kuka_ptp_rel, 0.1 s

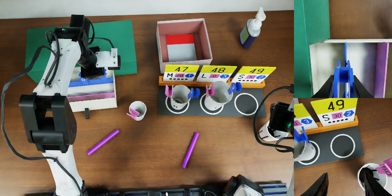R joints -33 54 60 -60 -12 -14, 227 -357 239, 61 -15 -78, -24 -97 -1, 38. L joints -5 122 106 -68 14 83, 431 176 109, 8 -25 -97, -100 -7 -6, 17. Camera 26 38 897, 35 -2 -93, -4 -100 1

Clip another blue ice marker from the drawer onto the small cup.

R: GRIP(38.1)
L: PTP_REL {A1 0.00, A2 0.02, A3 -0.09, A4 -0.02, A5 0.00, A6 0.00}
L: GRIP(10.5)
